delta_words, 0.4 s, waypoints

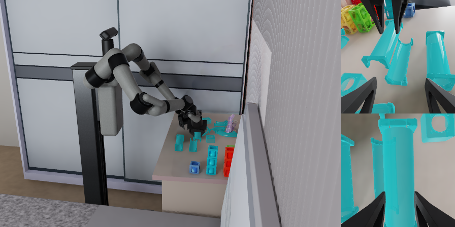R 148 773 1767, 8 91 41, 99 -3 -13, 35. L 109 775 1903, 14 30 -94, -98 19 -8, 59. Camera 855, 0 34 94, 100 0 0

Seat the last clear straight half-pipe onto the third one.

R left 21 down 24 away 1 ccw 1 close 6 L near 1 tipaway 1 open 1
